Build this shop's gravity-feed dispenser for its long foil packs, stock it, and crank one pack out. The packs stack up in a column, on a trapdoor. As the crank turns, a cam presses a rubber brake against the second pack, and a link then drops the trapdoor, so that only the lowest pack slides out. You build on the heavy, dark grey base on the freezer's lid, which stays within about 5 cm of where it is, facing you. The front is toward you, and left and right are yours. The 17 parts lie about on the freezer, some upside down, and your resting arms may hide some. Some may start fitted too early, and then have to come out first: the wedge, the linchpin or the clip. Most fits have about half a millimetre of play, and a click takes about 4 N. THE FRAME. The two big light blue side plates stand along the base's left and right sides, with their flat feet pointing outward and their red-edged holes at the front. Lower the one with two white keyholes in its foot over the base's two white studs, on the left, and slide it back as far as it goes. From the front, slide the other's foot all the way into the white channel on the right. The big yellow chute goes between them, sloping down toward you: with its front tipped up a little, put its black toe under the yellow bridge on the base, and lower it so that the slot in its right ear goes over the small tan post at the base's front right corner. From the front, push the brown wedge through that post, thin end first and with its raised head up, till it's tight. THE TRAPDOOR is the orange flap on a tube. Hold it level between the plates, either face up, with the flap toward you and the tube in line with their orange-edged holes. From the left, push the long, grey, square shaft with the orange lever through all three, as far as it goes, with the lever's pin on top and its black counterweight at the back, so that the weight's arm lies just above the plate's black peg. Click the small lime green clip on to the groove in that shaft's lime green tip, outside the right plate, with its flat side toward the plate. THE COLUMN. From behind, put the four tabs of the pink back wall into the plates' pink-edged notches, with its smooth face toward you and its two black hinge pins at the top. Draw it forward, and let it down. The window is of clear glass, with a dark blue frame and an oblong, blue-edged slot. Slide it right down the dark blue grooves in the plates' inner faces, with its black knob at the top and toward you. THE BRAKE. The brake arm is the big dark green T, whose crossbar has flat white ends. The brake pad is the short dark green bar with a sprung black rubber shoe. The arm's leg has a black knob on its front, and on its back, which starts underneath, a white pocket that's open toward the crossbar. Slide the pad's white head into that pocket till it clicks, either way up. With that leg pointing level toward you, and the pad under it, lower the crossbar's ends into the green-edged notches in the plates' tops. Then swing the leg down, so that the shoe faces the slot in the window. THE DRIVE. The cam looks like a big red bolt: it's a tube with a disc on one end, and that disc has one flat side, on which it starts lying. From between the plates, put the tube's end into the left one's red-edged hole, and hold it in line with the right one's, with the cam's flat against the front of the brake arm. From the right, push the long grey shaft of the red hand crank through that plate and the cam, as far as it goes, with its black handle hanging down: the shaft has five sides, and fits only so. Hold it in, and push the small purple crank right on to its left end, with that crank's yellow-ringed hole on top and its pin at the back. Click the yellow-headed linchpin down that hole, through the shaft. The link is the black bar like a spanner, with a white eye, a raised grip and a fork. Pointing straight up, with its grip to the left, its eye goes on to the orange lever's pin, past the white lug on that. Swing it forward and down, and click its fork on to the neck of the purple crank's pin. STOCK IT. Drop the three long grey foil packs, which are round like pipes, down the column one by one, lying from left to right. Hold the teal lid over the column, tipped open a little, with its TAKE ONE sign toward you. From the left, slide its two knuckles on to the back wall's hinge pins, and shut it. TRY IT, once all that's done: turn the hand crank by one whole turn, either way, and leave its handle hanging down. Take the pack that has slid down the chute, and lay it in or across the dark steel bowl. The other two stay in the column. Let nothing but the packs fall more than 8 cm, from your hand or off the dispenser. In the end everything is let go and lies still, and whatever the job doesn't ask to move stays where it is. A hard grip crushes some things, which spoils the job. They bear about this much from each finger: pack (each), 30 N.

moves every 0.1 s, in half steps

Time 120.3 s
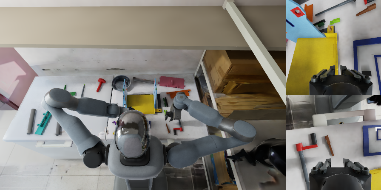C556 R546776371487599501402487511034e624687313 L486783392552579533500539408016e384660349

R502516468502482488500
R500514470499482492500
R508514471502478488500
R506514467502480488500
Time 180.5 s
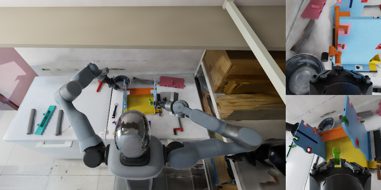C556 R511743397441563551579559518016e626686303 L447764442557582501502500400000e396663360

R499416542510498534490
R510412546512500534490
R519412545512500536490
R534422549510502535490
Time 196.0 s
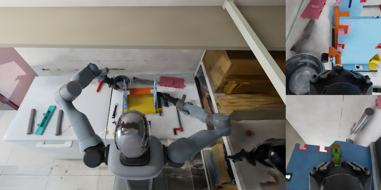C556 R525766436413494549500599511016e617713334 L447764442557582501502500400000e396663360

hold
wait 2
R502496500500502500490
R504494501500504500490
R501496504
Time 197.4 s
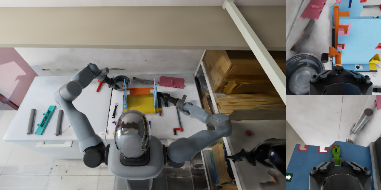C556 R525766436413494550500599511016e617712334 L447764442557582501502500400000e396663360

hold
hold
R499498506
R499498508
R499498508
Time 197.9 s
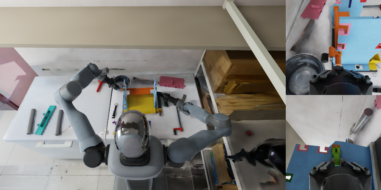C556 R525766436413494549499599510016e617712334 L447764442557582501502500400000e396663360

R499498506
R499498506
R499498506
R499498506
R499500506
R499500506
R499498506
R500500502
R501500496
R502498496
R502496498502502500490
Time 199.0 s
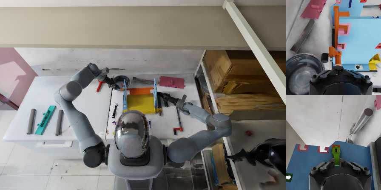C556 R525766435413494550500599511016e617712334 L447764442557582501502500400000e396663360

R502496502
R501496506
R501496508
R500494512
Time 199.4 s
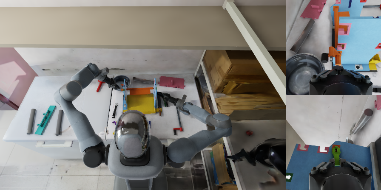C556 R525766436413494550500599511016e617712334 L447764442557582501502500400000e396663360

R500494514
R502494514
R502494516
R501494520
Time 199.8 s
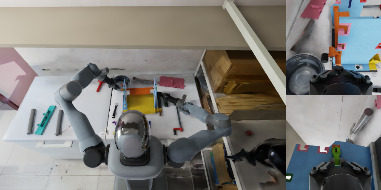C556 R525766436413494549499599510016e617712334 L447764442557582501502500400000e396663360

R501494520
R500500500500500500490
R500500500
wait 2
R500500500
R501500496
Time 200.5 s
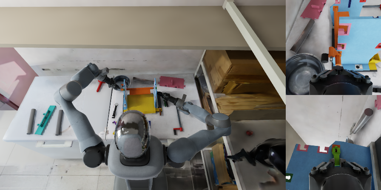C556 R525766436413494549499599510016e616713334 L447764442557582501502500400000e396663360

R501498496502502500490
R498498498504504499490
R498496500
R500496502
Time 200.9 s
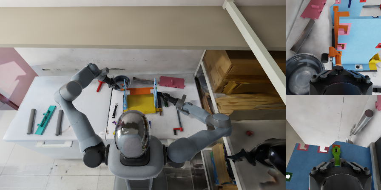C556 R525766436414494551500599512016e617712334 L447764442557582501502500400000e396663360

R499496506
R499496508
R499496510
R498496512
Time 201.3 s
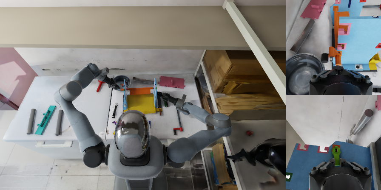C556 R525766436414494550500599512016e617713334 L447764442557582501502500400000e396663360

R498494514
R500500500500500500490
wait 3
R500500498
R501500496
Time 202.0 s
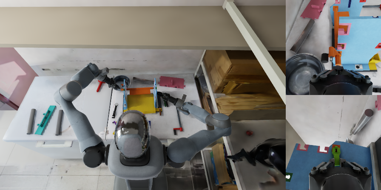C556 R525766436414494550500599512016e617713334 L447764442557582501502500400000e396663360

R501498496
R501494496
R500494500
R499494504
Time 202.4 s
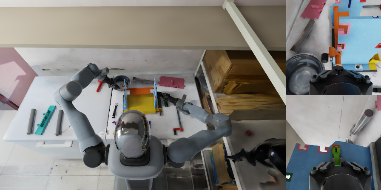C556 R525766436414495550500599511016e617712334 L447764442557582501502500400000e396663360

R499496506
R499494508
R499494508
R499494510
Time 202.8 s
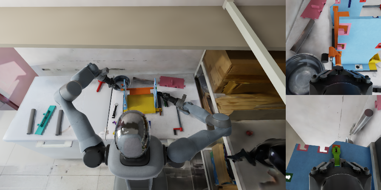C556 R525766436413495550500599511016e617713334 L447764442557582501502500400000e396663360

R498494512
R498494514e498510500
R500494516e498510500
R502492518
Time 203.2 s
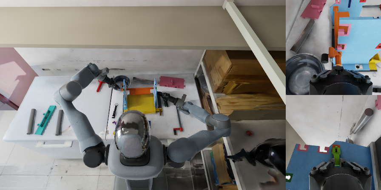C556 R525766436413494549499599511016e617714334 L447764442557582501502500400000e396663360

R500500500500500500490
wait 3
R500500500 L502506500
R502500498 L502510500
R502500496 L502510498
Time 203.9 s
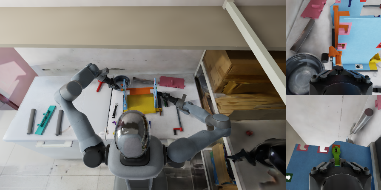C556 R525766436413494549499599511016e617714334 L447765442557582501502500400000e396664360

R501500494 L504512499
R501500492 L504514501500498502500
R503500494 L504514499
R501500494 L506508497
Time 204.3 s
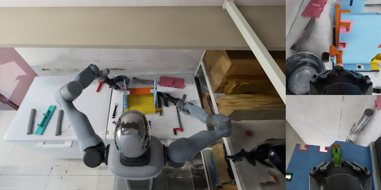C556 R525765436413494549500599511016e617713333 L447766443556583502503500400000e396664360

R501500496 L508504497
R501500496 L508504497
L510502497
L512502498
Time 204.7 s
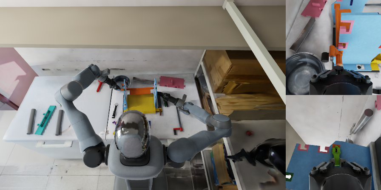C556 R525765436413494549500599511016e617713333 L448767443556583502503500400000e396664361

L512502498
L512500500
L512500500
L512500500
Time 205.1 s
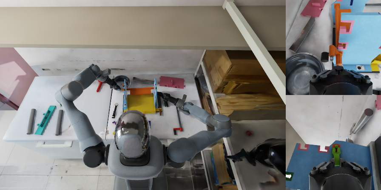C556 R525765435413494549500599511016e617714333 L449767443556583502504500400000e397664361

L510500499
L510500499
L510500499
L508500499
L508500499
L510500499
L510500499
R500500502 L508500499
R500502502502496498490 L508498499
R499500508 L510498499
R500500514 L510500499
R498498514 L508500499
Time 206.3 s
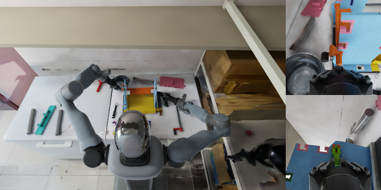C556 R525766436412494548500599512016e616714334 L449767443555583502504500400000e397664361

R500498516 L508498499
R500498514 L510498499
R500498512 L510498499
R500498512 L508500499
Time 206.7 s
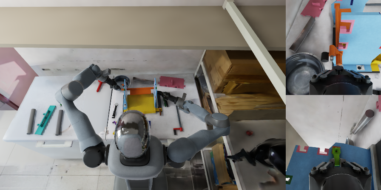C556 R525765438412494547500599512016e616714335 L449767443555583502504500400000e397664361

R500498512 L508498499
R501500510 L508498499
R501500510 L508498499
R499500508 L508498499
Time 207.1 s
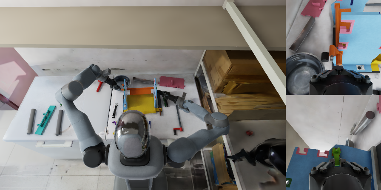C556 R525765440412494548500599512016e615714336 L449767443555583502504500400000e397664361

R499500506 L508498499
R499500504 L508498499
R499500504 L508498499
R499500504 L508498499
R499500504 L508498499
R499500504 L508498499
R499500504 L508498499
R499500504500500500514 L488490498
R499500504500500500512 L468480498
R508500497500500500509 L472484500
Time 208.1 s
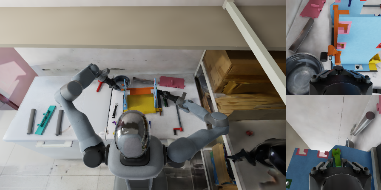C556 R525765440412494548500599512025e615714336 L447765442556583501503500400000e396664360

R516502486 L483492504
R529502481 L494500499
R531504480 L494500499
R526506483 L492500499
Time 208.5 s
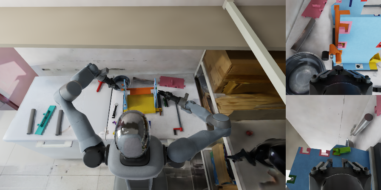C556 R530765437412494548500599512026e617714334 L446764443556583502503500400000e396663360

R513506490 L492500499
R511504489 L496500499
R515502490
R517504490
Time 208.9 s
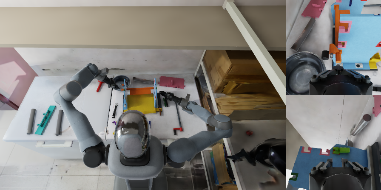C556 R533765436412494548499599512026e618713332 L446764443556583502503500400000e396663360

R513504490
R513506492
R513506492
R513504492e500488502
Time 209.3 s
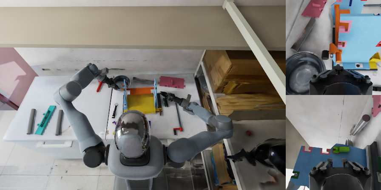C556 R535766434412494548499599512026e618713331 L446764442556583502503500400000e395663360

R511504493e499488504
R504500499
hold
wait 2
R500502500505496495500 L494502501
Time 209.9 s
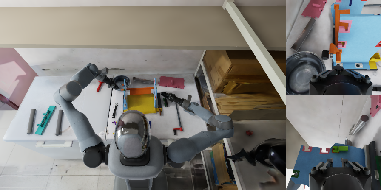C556 R536766434412495547500599512026e618711332 L446764442556583502503500400000e395663360

R498504500512494487500 L490502501500500502500
R498504502519490480506 L492502503
R496506501521488476506
R497506506523488475500
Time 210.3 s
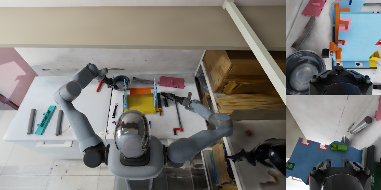C556 R535768433408502540514596526031e617710334 L444765442555583502503500400000e395663360

R498506504523486475500
R499506506523486475500
R501508506523486475500
R501508504523486475500
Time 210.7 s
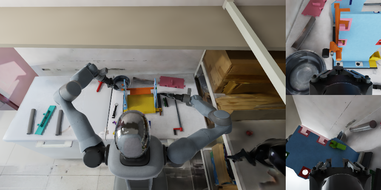C556 R535770434406514531528585544031e616708337 L444765443555583502503500400000e395663360

R503506506523486475500
R503506506523484475500
R503506506523484475500
R503508508523484475500
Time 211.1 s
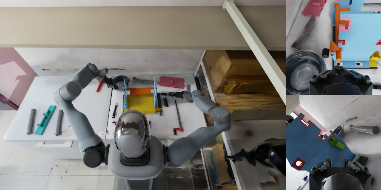C556 R536771435407527524536570562031e614704340 L444765443555583502503500400000e395663360

R503506508521484476500
R505506509521482476500
R507508509523482475500
R507508509523484475500
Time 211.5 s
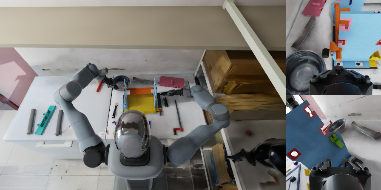C556 R537773436410541517538551577031e612701343 L444765443555583502503500400000e395663360

R507506509521484476500
R507508511521482476500
R509508511521480476500e490492513
R511506511521480476500e491494511
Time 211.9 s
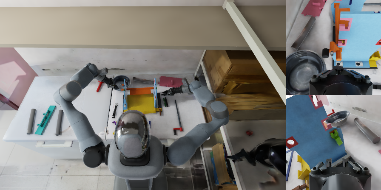C556 R538776437416553513535534587031e610698346 L444765443555583502503500400000e395663360

R508504515521482476500
R506504515521480476500
R508504515521480476500
R512508514521480476500
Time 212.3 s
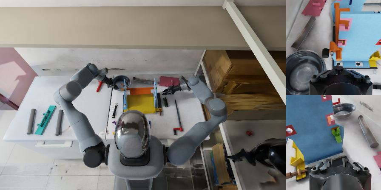C556 R541777440426566511524511596031e607695349 L444765443555583502503500400000e395663360

R514508516521480476500
R512506518519480476500
R512504518519480476500
R514504518519480476500
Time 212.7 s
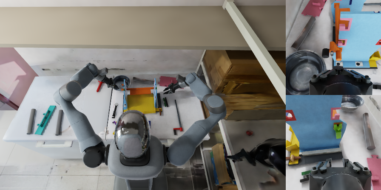C556 R543778443436576511511496599031e604691351 L444765443555583502503500400000e395663360

R514506518519478476500
R512506518519478476500e489492509
R514506520519478476500e491494507
R509502521519476478500
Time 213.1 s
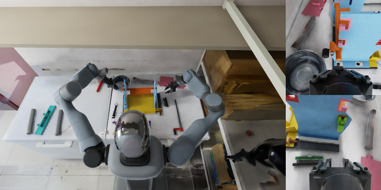C556 R548780447450586513490480597031e602688353 L444765443555583502503500400000e395663360

R509502521519476478500
R513502522519478478500
R516504520517478476500
R514504520515476476500
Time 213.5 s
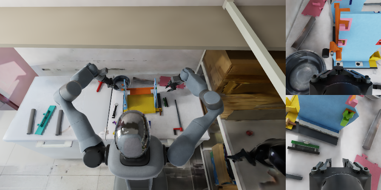C556 R551781452463591517469471590031e599685355 L444765443555583502503500400000e395663360

R513502522517474478500
R517502524517476478500
R517502522515476478500
R513500524515474476500
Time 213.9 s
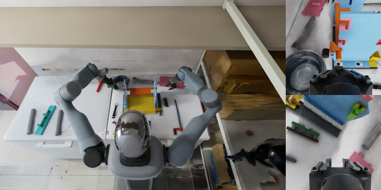C556 R555781457475594523448467579031e596682357 L444765443555583502503500400000e395663360

R515502524515474476500
R515500524515474478500e493502507
R517500524513474477500e495504505
R513500526513476479500
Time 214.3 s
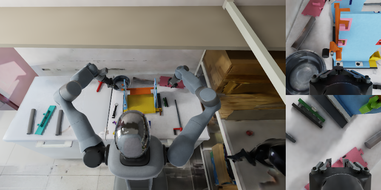C556 R559781462487595529428471563031e594681358 L444765443555583502503500400000e395663360

R515500528513474477500
R517500526513474477500
R517496528513474477500
R517498528511474477500
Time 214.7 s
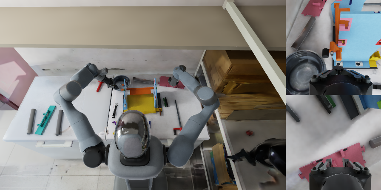C556 R563781469497593537413479545031e592680360 L444765443555583502503500400000e395663360

R515498528511474477500
R517498528511476479500
R515500524508478483500
R510500519508482485500
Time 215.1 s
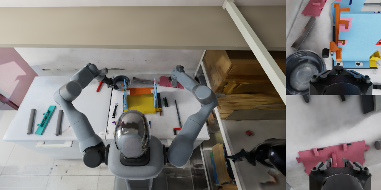C556 R567780474503590544405490528031e589679361 L444765443555583502503500400000e395663360

R507500509505492493500
R501502506503494494500
R505502511503492492500
R504502513503490492500
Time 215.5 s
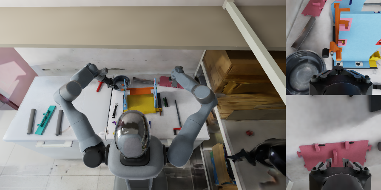C556 R568780476505588546403494522031e589679362 L444765443555583502503500400000e395663360

R506502513503490492500
R507506511503492492500
R505506509503492492500
R501504504502496496500
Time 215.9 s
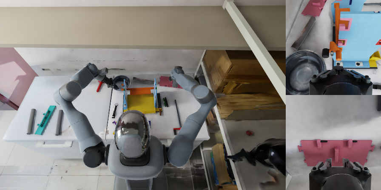C556 R569781478507587549401499516031e588679362 L444765443555583502503500400000e395663360

hold
hold
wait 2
R502528514
R502554529498500498500
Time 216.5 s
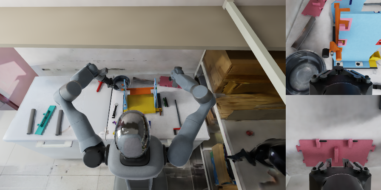C556 R569782479507587549401499516031e587680363 L444765443555583502503500400000e395663360

R505546521
R506530519
R509528523
R504528515
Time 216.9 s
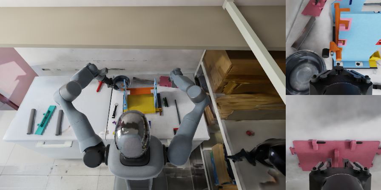C556 R569792484508587548401500516031e582687368 L444765443555583502503500400000e395663360

R503518508
R503504506
hold
R500500500500500500468
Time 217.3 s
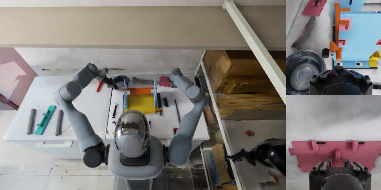C556 R570793485508587548401500516026e581689369 L444765443555583502503500400000e395663360

R500500500500498500468
R498500500500498500480
R500500500500500500489
R500500500500500500488
R500500500500500500488
R500496500
R500492500
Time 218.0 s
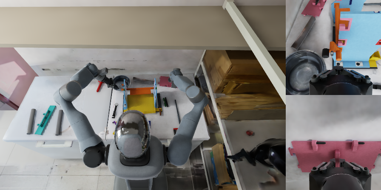C556 R570793485508587548401500516012e581688369 L444765443555583502503500400000e395663360

R500480500
R500468502
R503460504
R503460504e497470496
